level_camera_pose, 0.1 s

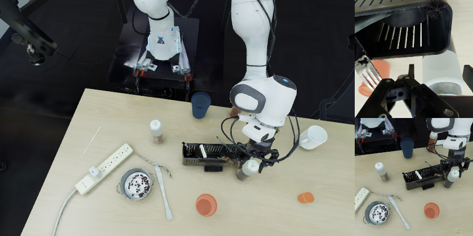R 264 779 197, -12 85 -50, 98 2 -20, 69. Camera 893, 0 89 46, 100 0 0
R566695299488585450598502480069

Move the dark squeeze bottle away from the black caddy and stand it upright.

R567695300489587452598501479028
